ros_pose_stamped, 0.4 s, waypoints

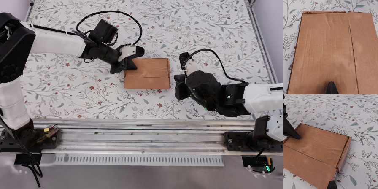R 206 -120 116, 74 43 -52, 44 -89 -11, 0. L 281 36 63, 0 -74 -67, -100 1 -1, 0. Camera -179 13 750, 45 -1 -90, 1 -100 2
right_pose: {position: {x: 0.2062, y: -0.1197, z: 0.1161}, orientation: {x: -0.855, y: -0.169, z: -0.464, w: 0.158}}
right_gripper: {position: 0.0000}
left_pose: {position: {x: 0.2810, y: 0.0364, z: 0.0631}, orientation: {x: 0.641, y: -0.650, z: 0.291, w: 0.286}}
left_gripper: {position: 0.0000}

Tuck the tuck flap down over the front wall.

right_pose: {position: {x: 0.1964, y: -0.1019, z: 0.1150}, orientation: {x: -0.905, y: -0.021, z: -0.408, w: 0.121}}
left_pose: {position: {x: 0.2801, y: 0.0373, z: 0.0610}, orientation: {x: 0.644, y: -0.650, z: 0.283, w: 0.286}}
